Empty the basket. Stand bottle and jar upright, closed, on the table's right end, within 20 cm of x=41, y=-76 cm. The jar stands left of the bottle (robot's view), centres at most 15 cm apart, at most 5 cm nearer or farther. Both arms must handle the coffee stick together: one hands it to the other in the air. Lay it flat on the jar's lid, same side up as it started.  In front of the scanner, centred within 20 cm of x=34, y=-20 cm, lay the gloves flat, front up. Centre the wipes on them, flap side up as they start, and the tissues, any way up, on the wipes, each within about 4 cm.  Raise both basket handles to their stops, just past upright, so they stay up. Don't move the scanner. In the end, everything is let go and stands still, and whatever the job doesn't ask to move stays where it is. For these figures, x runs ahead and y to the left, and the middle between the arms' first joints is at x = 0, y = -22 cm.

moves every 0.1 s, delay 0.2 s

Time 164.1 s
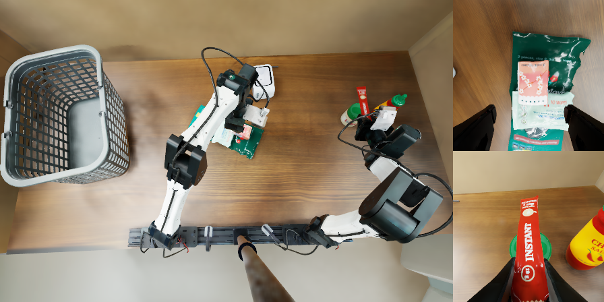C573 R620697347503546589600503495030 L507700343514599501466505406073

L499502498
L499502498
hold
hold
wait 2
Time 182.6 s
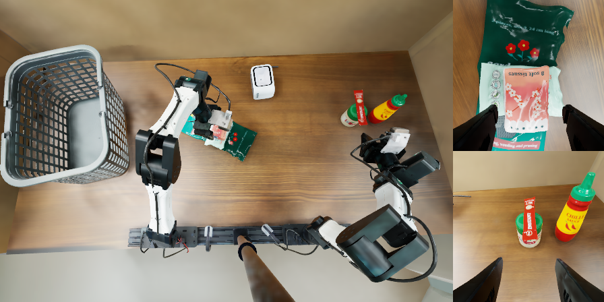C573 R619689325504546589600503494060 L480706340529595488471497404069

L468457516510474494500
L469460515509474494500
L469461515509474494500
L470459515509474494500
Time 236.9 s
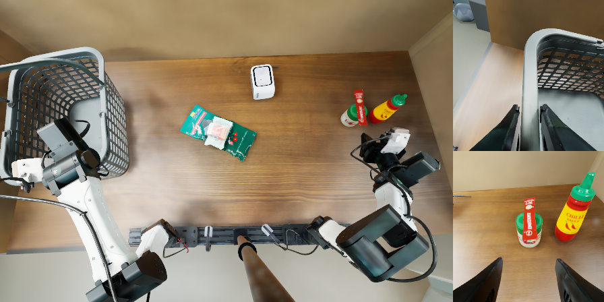C573 R619689325504546589600503494061 L378652284422562495481483597020

L495477505493499501500
L495478505494499501500
L495478505494499501500
L495477506494499501500
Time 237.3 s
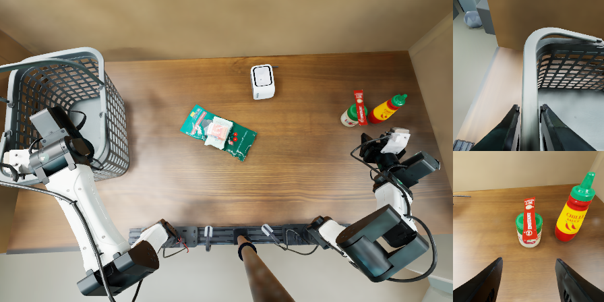C573 R619689325504546589600503494061 L378648285424564489481493598020

L495477506494499502500
L495477507495499502500
L494477507496498502500
L494478507496498502500
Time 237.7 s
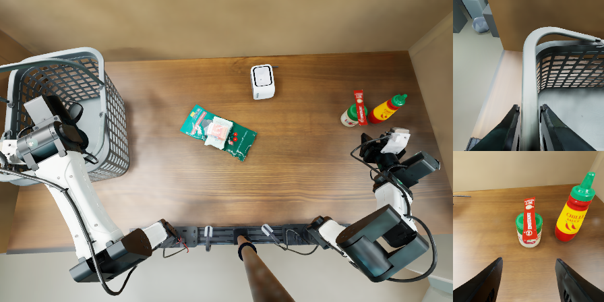C573 R619689325504546589600503494061 L378643286426565483482505598020

L494483506499498503500
L495487504501498504500
L495489503502498505500
L495491503502498504500
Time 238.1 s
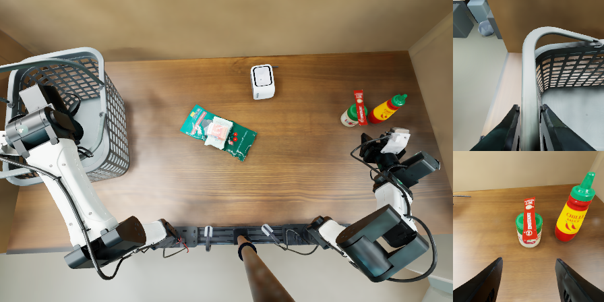C573 R619689325504546589600503494061 L377640287427565480482510598020

L495491503502498504500
L495491502502498504500
L495493502502498504500
L496496501501498503500
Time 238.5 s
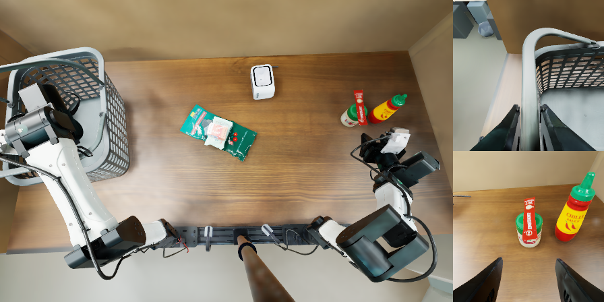C573 R619689325504546589600503494061 L377639288426564480482510598020

L498501502500499500506
L500504502
L501504502500501497506
L501505502500501497500
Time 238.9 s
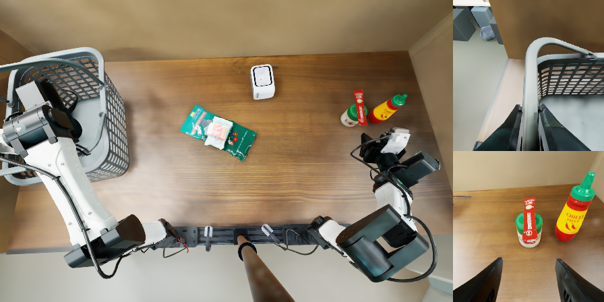C573 R619689325504546589600503494061 L376636287423560479479507598014

L502505502500501497506
L502505503500501497500
L502505503500501497506
L501505502
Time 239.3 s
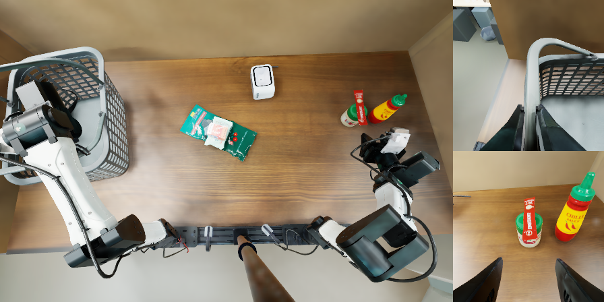C573 R619689325504546589600503494061 L376636287423560479479507597010

L501504502501501498506
L501503502
L501502502500501499506
L501502501
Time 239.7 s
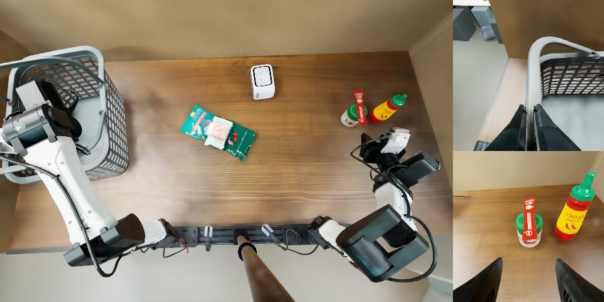C573 R619689325504546589600503494061 L376636288424561479479508598006

L500501500500500499506
hold
L500501500499500500506
hold
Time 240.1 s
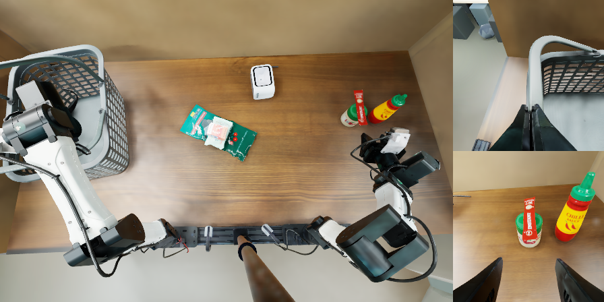C573 R619689325504546589600503494061 L376637288424562480480507598002

L500500499499500500506
hold
L500500499499500501540
L500500499499500501540
L499498498499500501540
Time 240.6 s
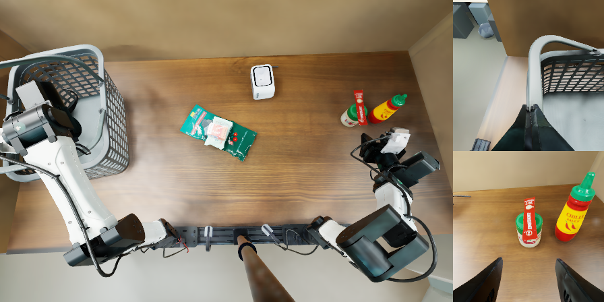C573 R619689325504546589600503494061 L376637289425563480480507598019

L499498496499500501540
L499498497499500501540
L500498497499500501530
L500498497499500501516
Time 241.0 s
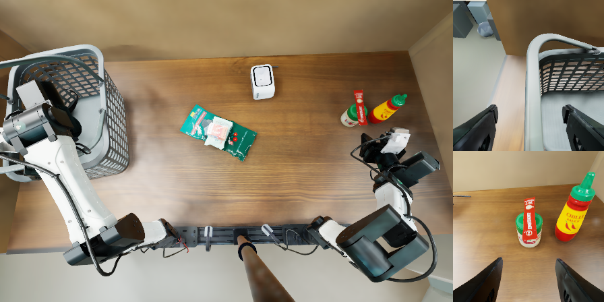C573 R619689325504546589600503494061 L376638289425563481480507598077

L500498497499500501505
L500497498
L500497498
L500497498
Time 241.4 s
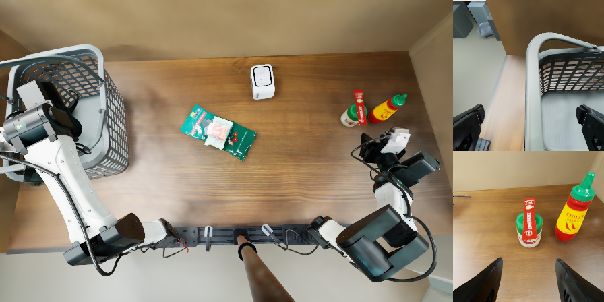C573 R619689325504546589600503494061 L376638289425563480481508598100

L509497500508501504500
L518497503516503506500
L527495504522505508500
L530494503525505508500
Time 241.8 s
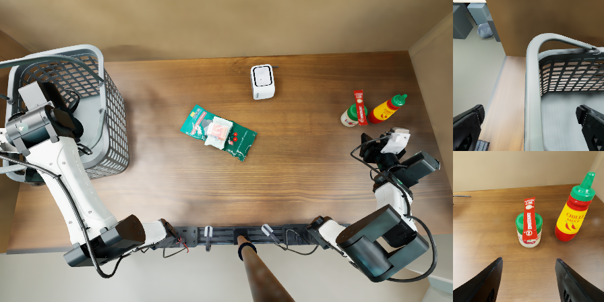C573 R619689325504546589600503494061 L378639290423562485483503598100

L529496504525504507500
L527498505524504506500
L527500508524503506500
L527500509524503506500
